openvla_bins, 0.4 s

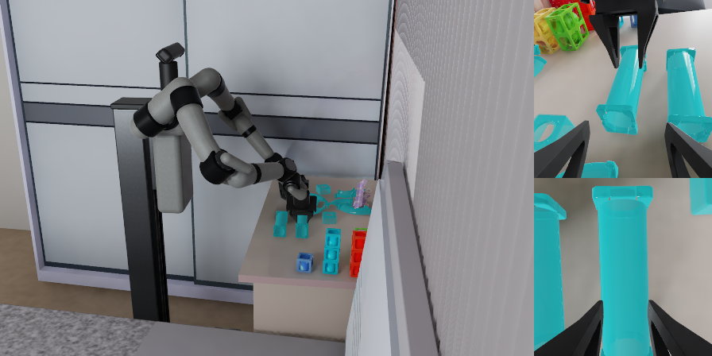R 124 147 1935, 7 71 70, 99 2 -12, 35. L 109 75 2054, 14 61 -78, -98 21 -1, 59. Camera 855, 0 -94 -34

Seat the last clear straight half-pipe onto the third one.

127 133 129 128 128 128 81 128 128 128 128 128 128 170
